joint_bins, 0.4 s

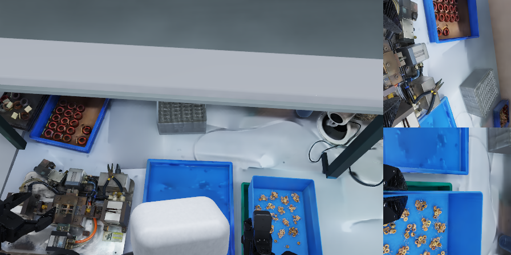R joints 44 -32 -3 -159 -57 54 -49, 270 -223 161, 66 -4 -75, 1 -100 6, 6. L joints 32 8 59 -139 0 45 -77, 269 442 243, 74 -32 -59, -39 -92 1, 92. Camera -5 -30 1265, 49 3 -87, 7 -100 1

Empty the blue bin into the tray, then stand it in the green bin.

104 138 91 127 42 142 123 0 128 128 128 128 128 128 128 255
